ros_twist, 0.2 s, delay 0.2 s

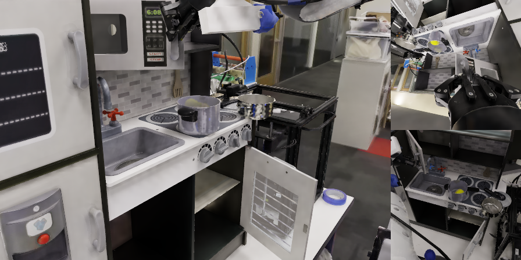R 613 302 811, 73 -27 -63, 35 94 0, 17. Camera 156 884 886, 53 -77 -36, -82 -58 1

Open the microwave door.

twist: {linear: {x: -0.012, y: 0.018, z: 0.001}, angular: {x: 0.02, y: 0.02, z: -0.07}}
gripper: {position: 0.045}
